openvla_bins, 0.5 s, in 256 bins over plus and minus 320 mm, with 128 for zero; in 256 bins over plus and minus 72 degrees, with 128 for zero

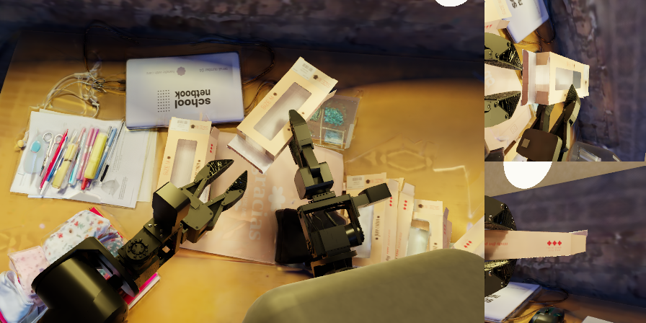R 101 -87 742, -25 -91 33, 2 34 94, 34. L -11 16 704, 60 -56 57, 77 60 -23, 29. Camera 869, 0 -31 -95

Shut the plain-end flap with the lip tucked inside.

128 128 128 128 128 128 86 134 122 136 134 133 127 82
